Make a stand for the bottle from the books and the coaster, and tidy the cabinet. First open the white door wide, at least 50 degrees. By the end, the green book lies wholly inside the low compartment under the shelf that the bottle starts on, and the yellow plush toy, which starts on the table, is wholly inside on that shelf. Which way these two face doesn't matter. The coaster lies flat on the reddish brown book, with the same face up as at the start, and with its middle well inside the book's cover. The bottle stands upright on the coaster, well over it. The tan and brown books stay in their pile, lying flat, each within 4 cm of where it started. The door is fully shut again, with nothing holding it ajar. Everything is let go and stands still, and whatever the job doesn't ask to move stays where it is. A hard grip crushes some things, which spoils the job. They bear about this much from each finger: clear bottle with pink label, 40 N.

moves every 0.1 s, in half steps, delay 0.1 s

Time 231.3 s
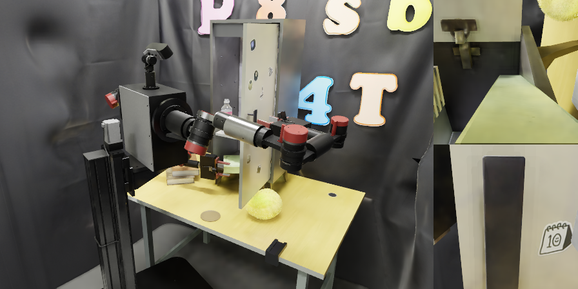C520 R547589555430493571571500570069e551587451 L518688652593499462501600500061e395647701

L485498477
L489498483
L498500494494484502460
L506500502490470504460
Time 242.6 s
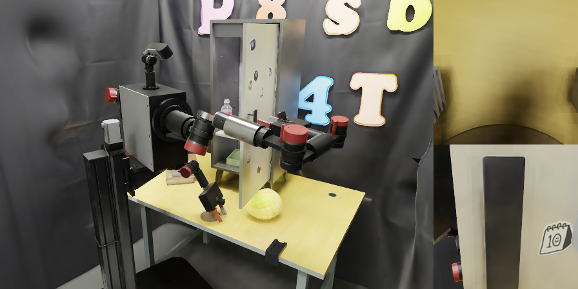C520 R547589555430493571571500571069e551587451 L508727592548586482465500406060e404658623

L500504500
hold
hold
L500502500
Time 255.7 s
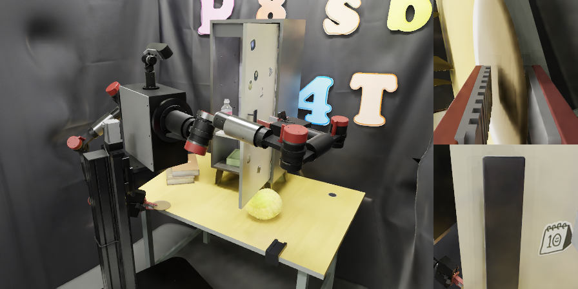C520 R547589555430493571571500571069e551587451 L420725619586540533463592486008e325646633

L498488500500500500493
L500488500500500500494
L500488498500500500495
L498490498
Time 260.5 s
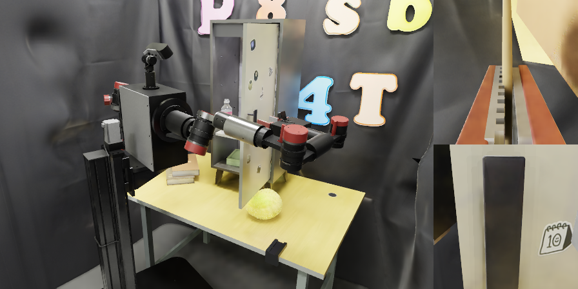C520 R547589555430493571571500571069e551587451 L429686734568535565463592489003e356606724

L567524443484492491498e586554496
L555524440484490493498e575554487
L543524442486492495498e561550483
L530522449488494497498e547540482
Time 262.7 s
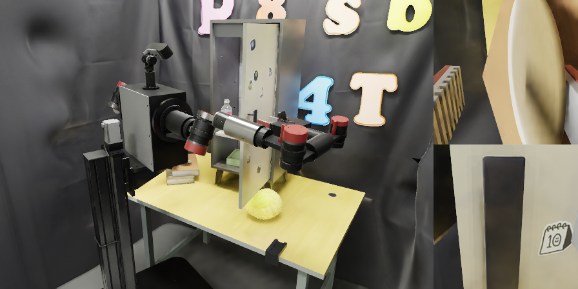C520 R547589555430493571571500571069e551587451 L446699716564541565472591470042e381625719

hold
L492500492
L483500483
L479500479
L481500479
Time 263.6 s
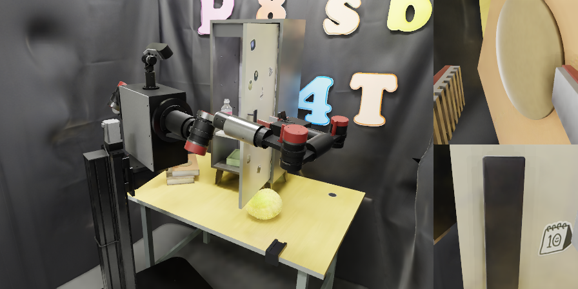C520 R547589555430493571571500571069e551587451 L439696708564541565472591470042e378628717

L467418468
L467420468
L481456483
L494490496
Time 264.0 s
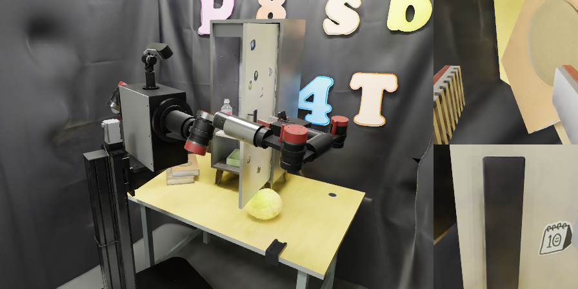C520 R547589555430493571571500571069e551587451 L433681703564541565473591470042e374627718

hold
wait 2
L518494497500502494500e510502498
L565478487499504480500e542508496
L622454470498508464500e583516488
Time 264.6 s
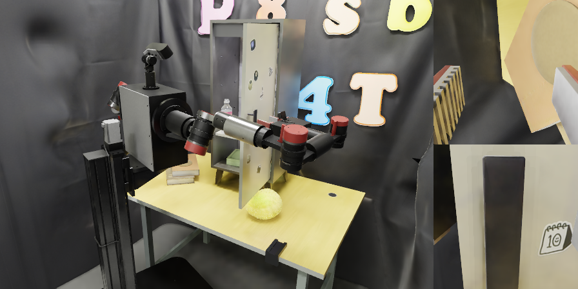C520 R547589555430493571571500571069e551587451 L439680702567537564477593470042e380628717

L665426450496512450500e615516477
L683400432493512442500e634510464
L682378418487512437500e640502452
L660370409485512441500e633492444
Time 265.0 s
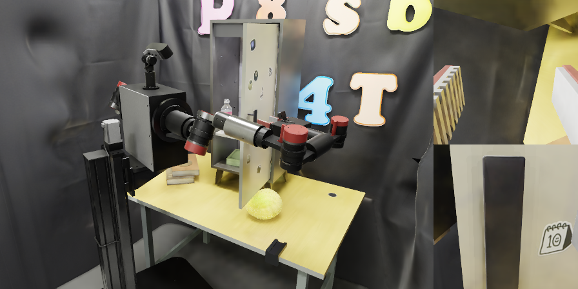C520 R547589555430493571571500571069e551587451 L470663690580513558509594466042e400630712

L630376412484510449500e615488441
L594398426486508459500e586486450
L552438452491506476500e552490466
L519478481496502492500e521496487
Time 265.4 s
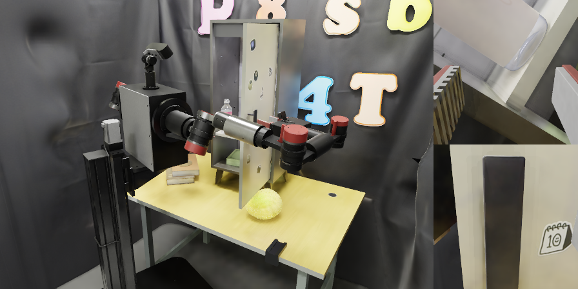C520 R547589555430493571571500571069e551587451 L495640674585491552536582455042e421628701

L504496496
hold
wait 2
L506486500496498496500e506498496
L524452503485492481500e525492485
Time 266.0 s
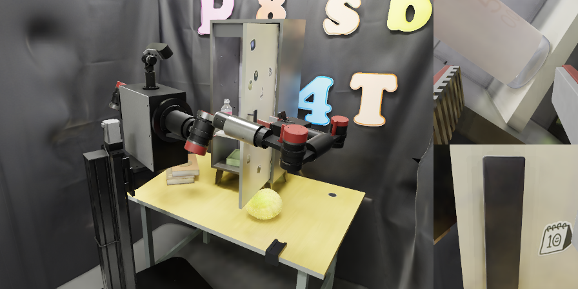C520 R547589555430493571571500571069e551587451 L496638673584490552538580454042e424627699

L542414508472484465500e546484466
L550386508460478454500e562476451
L544378508450474450500e569470439
L532386505442474451500e567466433
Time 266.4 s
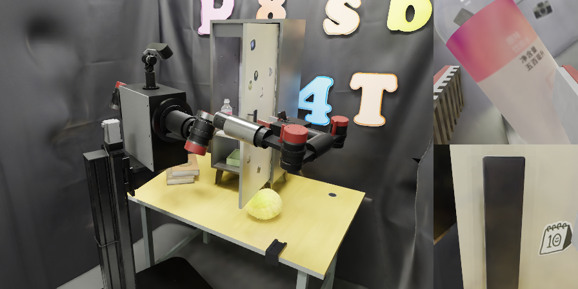C520 R547589555430493571571500571069e551587451 L505619675572482567564554445042e433624692

L522406501440478457500e559466433
L512432497446480465500e549470436
L506458492455484474500e537476446
L502478492473492485500e522486467
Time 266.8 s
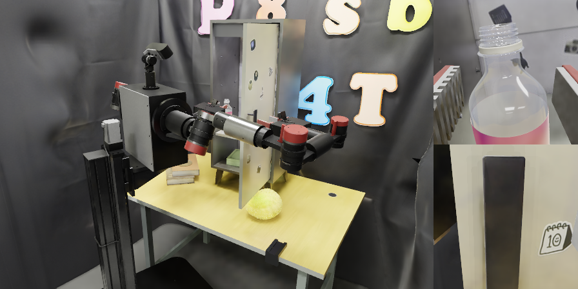C520 R547589555430493571571500571069e551587451 L509600676555497584584504445042e445617679

L500492496490498496500e507494488
hold
hold
hold
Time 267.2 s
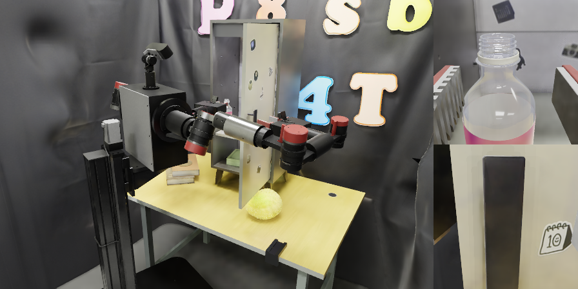C520 R547589555430493571571500571069e551587451 L509599675554500584584500446042e446616676

hold
L506500510500498500510
L511500521500496500510
L513500525
L511498527500496500500
L511498527
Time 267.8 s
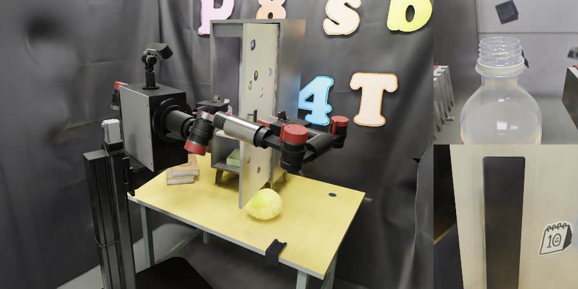C520 R547589555430493571571500571069e551587451 L511599679552500585585500448052e446615677

L513498525500496500500
L513500527
L511500525500498500500
L509500520
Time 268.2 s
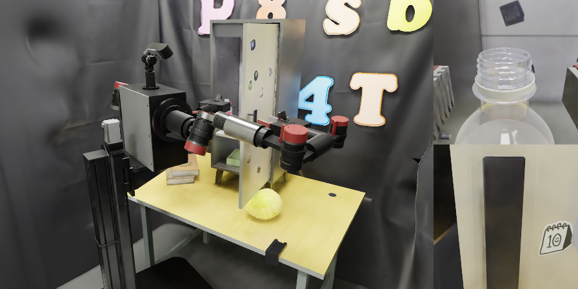C520 R547589555430493571571500571069e551587451 L513599685550500587587500450052e445615680

L509500516
L506500508500498500495
L502500502500498500495
L500500500500500500492
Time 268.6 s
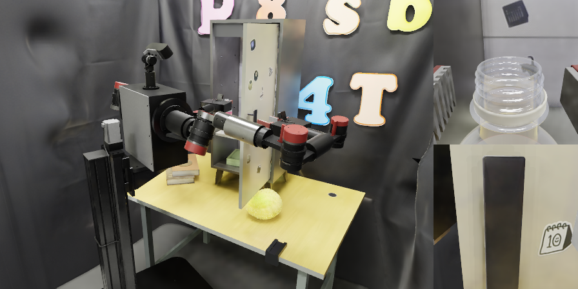C520 R547589555430493571571500571069e551587451 L515599687549500587587500451048e445614681

L500500500500500500492
L500498500500500500492
L500500500500500500492
L500500500500500500492
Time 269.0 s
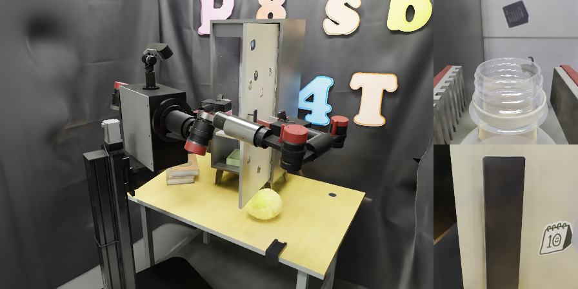C520 R547589555430493571571500571069e551587451 L515599687549500587587500451039e445614681

L500500500500500500492
L500500500500500500492
L500500500500500500492
L500500500500500500492
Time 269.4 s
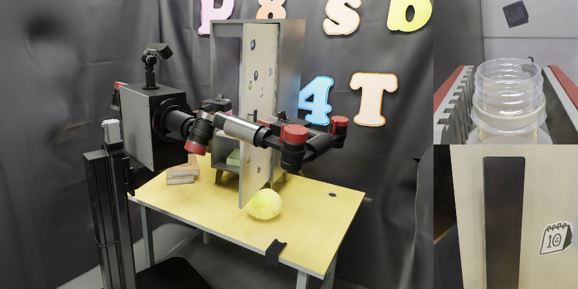C520 R547589555430493571571500571069e551587451 L515599687549500587587500451029e445614681

L500500500500500500492
L500500500500500500495
L500500500500500500495
L485472477500504500506
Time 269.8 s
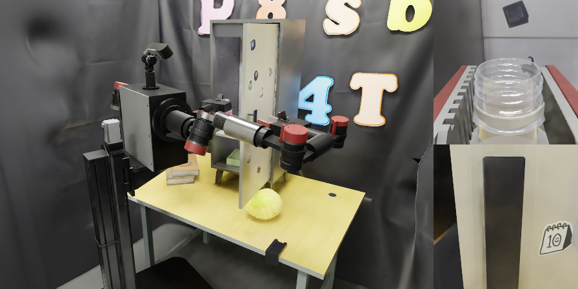C520 R547589555430493571571500571069e551587451 L515599687549500587587500451027e446613680

L470442453
L465436438500516500500
L463442434500528500500
L461444436500530498500
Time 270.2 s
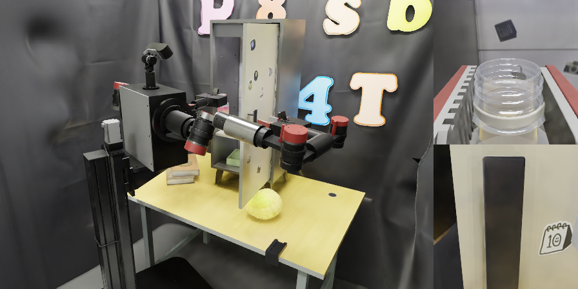C520 R547589555430493571571500571069e551587451 L509588677557500582582500443027e448609678

L461442436500530498500
L478466463500516500500
L494492492
hold
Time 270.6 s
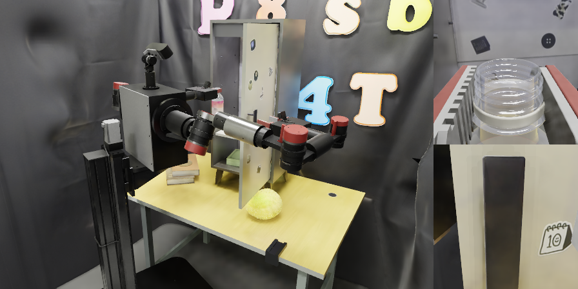C520 R547589555430493571571500571069e551587451 L503580667569499572572499431027e449605678

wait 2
L502504504500504498500e494506510
L503520514500510494500e476526535
L499544522498520492500e453548562
L489566524496530494500e426566583
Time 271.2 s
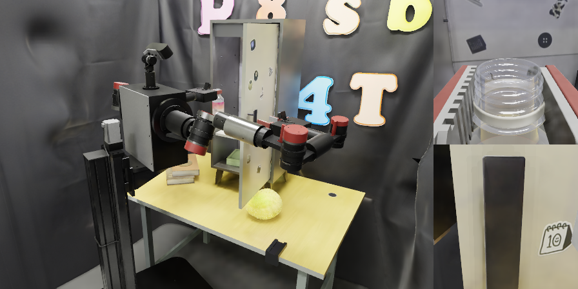C520 R547589555430493571571500571069e551587451 L503583669573497568568498427027e445609683

L473584517492536496500e402574592
L456592504488538499500e384572587
L442590491484538503500e374564574
L435578485482534507500e379550560
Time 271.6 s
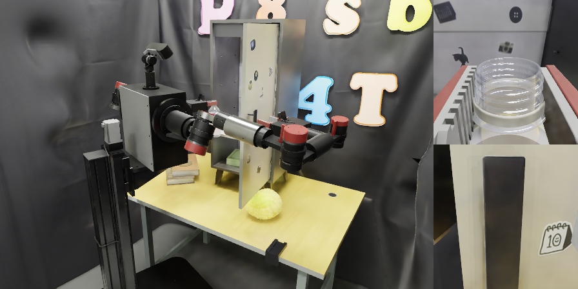C520 R547589555430493571571500571069e551587451 L496599670589499546546490412027e426623700

L441556483484526507500e400534541
L461532488488514503500e439518521
L484514495496504502500e478506507
L496502500
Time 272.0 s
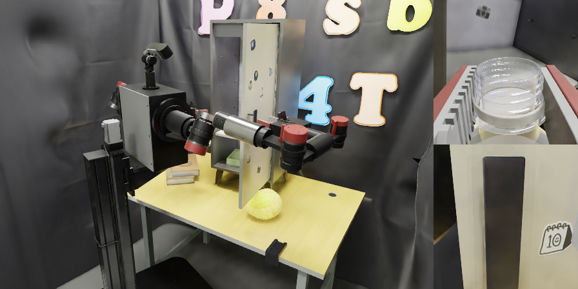C520 R547589555430493571571500571069e551587451 L486610667595506531532482407027e408629709

hold
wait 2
L499514514498496502500e490500506
L496550554500482504500e467500515
L481594601502466508500e441502523
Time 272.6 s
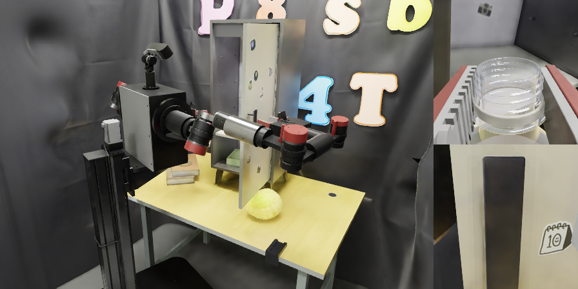C520 R547589555430493571571500571069e551587451 L486612669594507534535481408027e405629710

L456624636506454508500e419500528
L425634657512450507500e405496528
L395630659518454505500e395490527
L377614644522462505500e395484521
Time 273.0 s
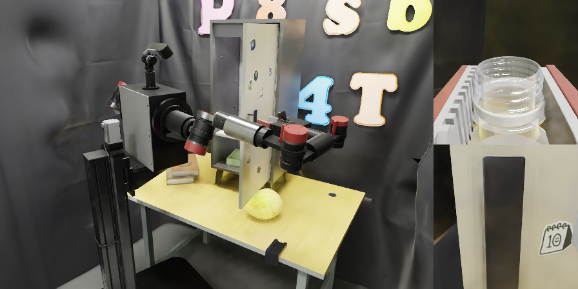C520 R547589555430493571571500571069e551587451 L472641703575508566566489426027e387628715

L374590618522472505500e407482514
L392562587518482503500e428484509
L432534551512490503500e456490504
L473512517e484496499
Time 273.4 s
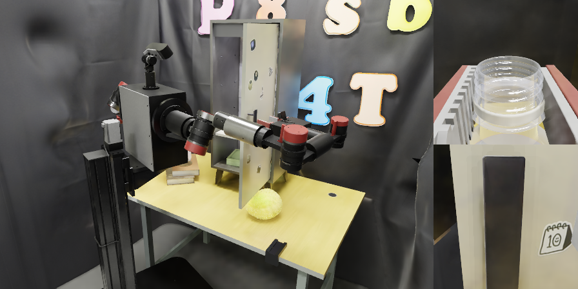C520 R547589555430493571571500571069e551587451 L452655722564501577577499436027e372626718

L494502502
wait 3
L500502500
L500504500
L500504500
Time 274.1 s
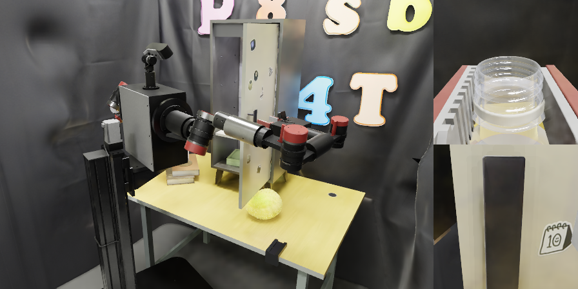C520 R547589555430493571571500571069e551587451 L450656723563500578578500437027e370625718

L500506500
L500506500
L500506500
L500504500
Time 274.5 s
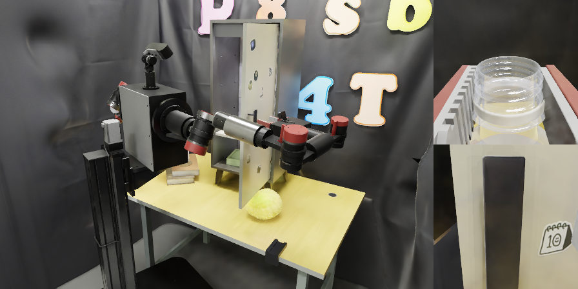C520 R547589555430493571571500571069e551587451 L450657723563500578578500437027e370626718

L500504500
L500506500
L500506500
L500506500
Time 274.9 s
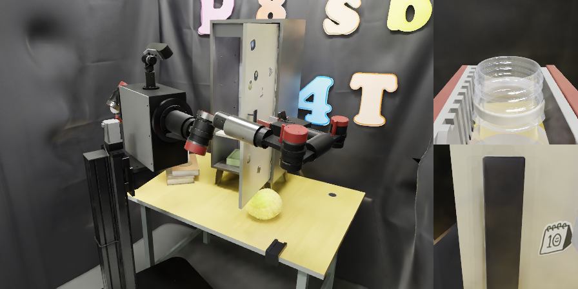C520 R547589555430493571571500571069e551587451 L450658723563500578578500437027e370626718

L502504500
L500504500
L500506500
L500506500
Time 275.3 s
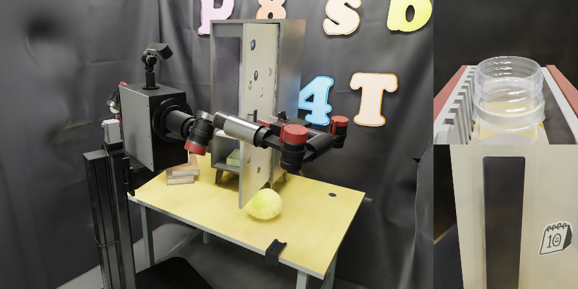C520 R547589555430493571571500571069e551587451 L450659723563500578578500437027e370627718

L500506500
hold
hold
L500504498
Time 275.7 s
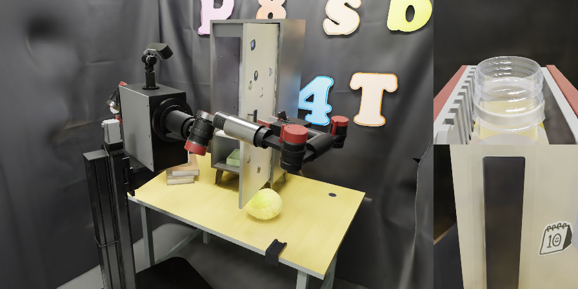C520 R547589555430493571571500571069e551587451 L449660723563499578578500437027e371627717

L500504500
L500506500
L500506500
L500504500
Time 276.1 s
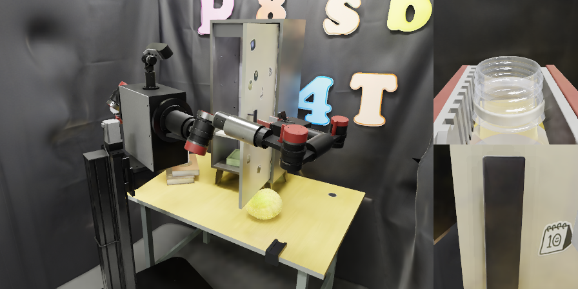C520 R547589555430493571571500571069e551587451 L449661723563500578578500437027e371627717

L500504500
L500506500
L500506500
L500504500
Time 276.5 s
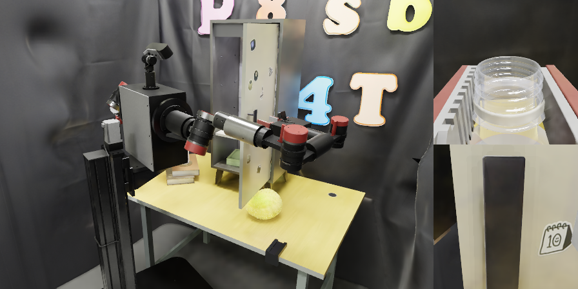C520 R547589555430493571571500571069e551587451 L450661723563499578578500437027e371628717

L500500500
hold
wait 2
L500500500500500500529
L500498500500500500529
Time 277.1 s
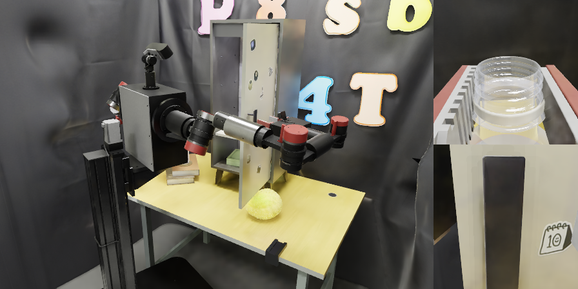C520 R547589555430493571571500571069e551587451 L450661723563499578578500437031e371628717

L500498500500500500520
L500498500500500500508
hold
hold
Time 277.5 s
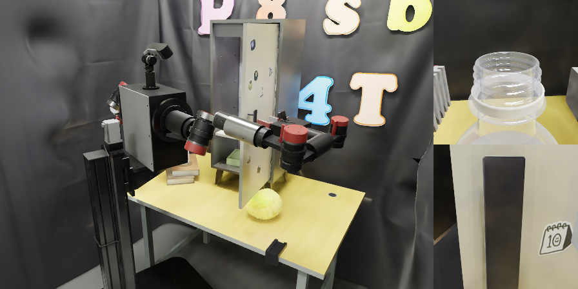C520 R547589555430493571571500571069e551587451 L450662723563500578578500437055e371628717

hold
L475472471500500500515
L453446442500500500515
L445438433500500500506
L445438433
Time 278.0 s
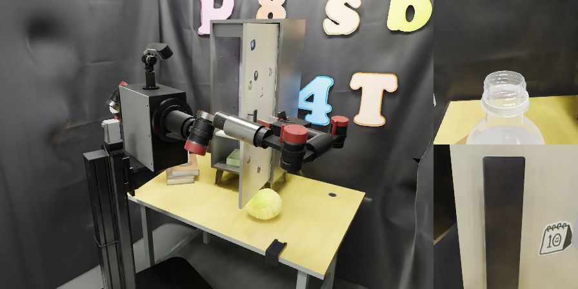C520 R547589555430493571571500571069e551587451 L443654715563500577577500437070e369629716

L468466460
L492494490
hold
hold
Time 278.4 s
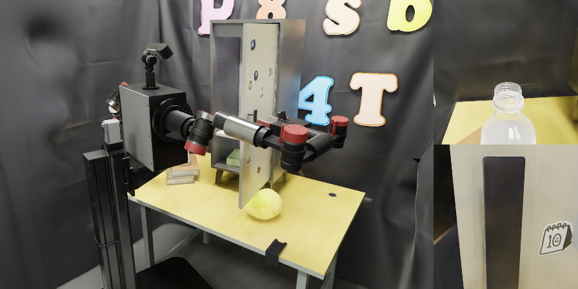C520 R547589555430493571571500571069e552587451 L438648708563500578578500437070e368632714

R502506504e502502502
R511518515498504498500e506508508
R527532529494508496500e511514517
R540550544490510492500e519522527
R551564556488514489500e522528537
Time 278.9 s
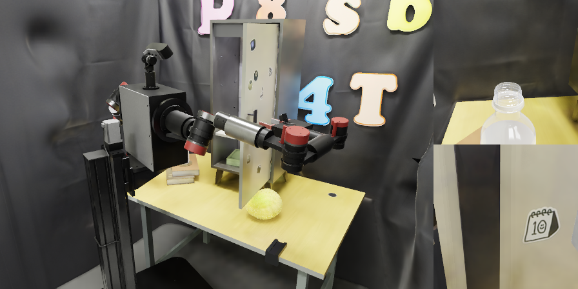C520 R552595561433499574574500567069e554590454 L438648708563500578578500437070e368632714

R563578567486518489500e524536543
R575590576486520489500e524544551
R582600582484522489500e523550559
R588610584484526489500e519556561
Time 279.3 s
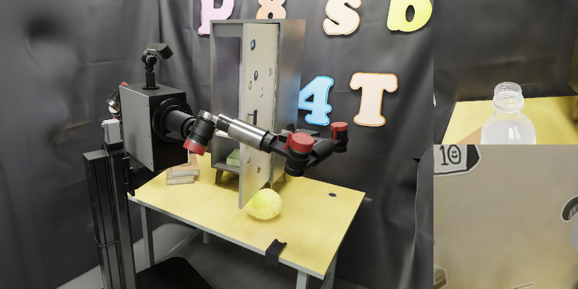C520 R566611574443510582582500557069e558597463 L438648708563500578578500437070e368632714

R592616584484530489500e511562563
R592626580482532491500e507566566
R593632574482532491500e501570570
R587638566482532493500e493572572
